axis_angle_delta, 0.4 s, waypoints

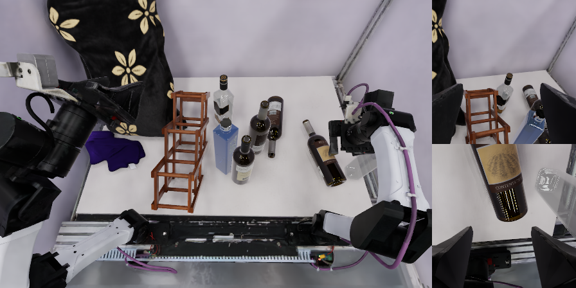R 236 -379 182, 35 -8 -93, -5 -100 6, 69. L 204 212 537, 93 -34 17, -37 -91 21, 84. Camera -112 13 853, 49 3 -87, 1 -100 -3

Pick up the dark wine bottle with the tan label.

right position: 4.3 -0.6 -8.0; rotation: 0.07 0.80 0.59 25.2; gripper: 8.4
left position: 0.0 0.0 0.0
